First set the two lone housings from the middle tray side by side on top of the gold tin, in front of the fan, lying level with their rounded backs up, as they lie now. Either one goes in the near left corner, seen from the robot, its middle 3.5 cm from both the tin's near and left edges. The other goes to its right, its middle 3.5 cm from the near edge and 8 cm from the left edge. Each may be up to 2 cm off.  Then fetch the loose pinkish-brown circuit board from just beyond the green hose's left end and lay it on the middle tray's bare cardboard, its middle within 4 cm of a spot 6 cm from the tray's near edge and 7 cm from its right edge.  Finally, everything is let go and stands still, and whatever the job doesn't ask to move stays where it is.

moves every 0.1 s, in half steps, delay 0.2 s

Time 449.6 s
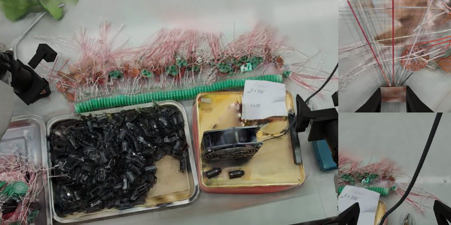C571 R580714336486538592599499515089e600702178 L420755353525596515573491433028e416681239

L479498490e499502492
L481498491e499504492
L485500491
L493498495
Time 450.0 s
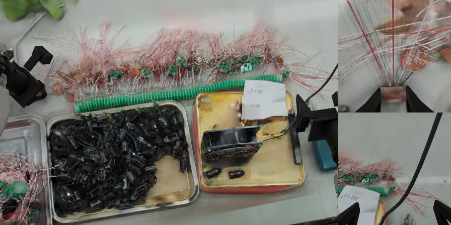C571 R580714336486538592599499515089e600702178 L416754351524596514574491433028e415681238

L496498497
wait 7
L500466498507494495490
L501434496512490492490
L514428476515488492490
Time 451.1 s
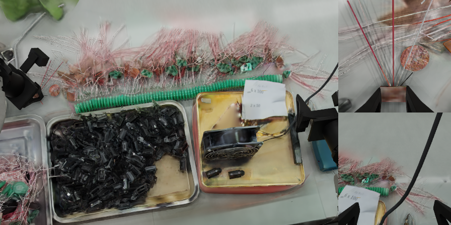C571 R580714336486538592599499515089e600702178 L416753350527595516574490433028e414681234

L527438460517486497490
L553464442513490494490
L565492428507494495490e510528408
L571502427505494495490e519532412
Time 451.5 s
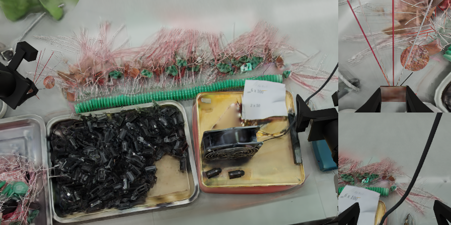C571 R580714336486538592599499515089e600702178 L418739346528591529579495439028e411682222

L551502452505496497490e516522442
L550498458505496495490
L552494456507494495490
L559486453509494495490
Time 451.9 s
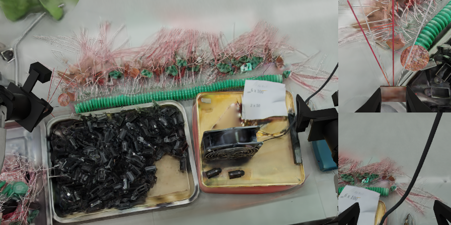C571 R580714336486538592599499515089e600702178 L429739334530590533581495442028e414687207

L545498465505498497490
L549508460503496496490
L551498460507494495490
L562486456509494493490
